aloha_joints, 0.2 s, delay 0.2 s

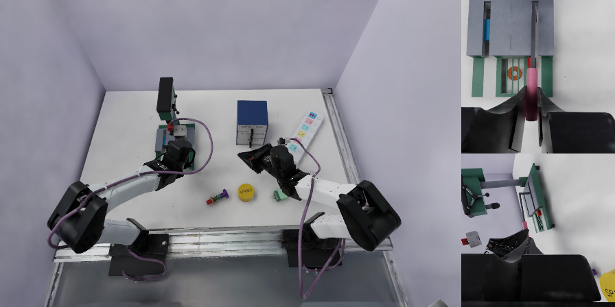R joints 33 73 22 29 -2 84, 288 -70 145, 77 53 -36, -24 -29 -93, 0. L joints -37 76 37 -3 -30 -24, 310 162 105, 81 1 -58, 1 -100 -1, 15. Camera -184 -2 954, 51 -2 -86, -3 -100 1
[-0.644, 1.333, 0.652, -0.053, -0.525, -0.410, 0.17, 0.575, 1.273, 0.391, 0.508, -0.032, 1.466, 0.00]

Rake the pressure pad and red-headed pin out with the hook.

[-0.618, 1.387, 0.666, -0.056, -0.476, -0.430, 0.00, 0.575, 1.273, 0.391, 0.508, -0.032, 1.466, 0.00]
